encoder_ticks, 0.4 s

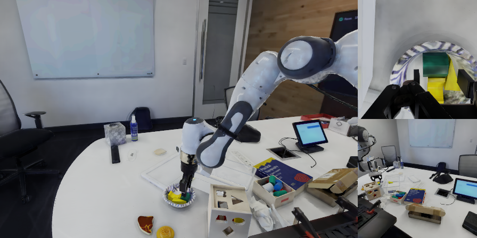R joints 19 56 13 -101 -32 157 3, 527 357 71, 6 3 -100, -78 63 -2, 56. Camera -157 618 681, 89 -28 -35, -29 -96 3
2261,2683,2201,895,1686,3838,2082,56

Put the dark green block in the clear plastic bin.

2242,2697,2222,913,1693,3812,2044,56
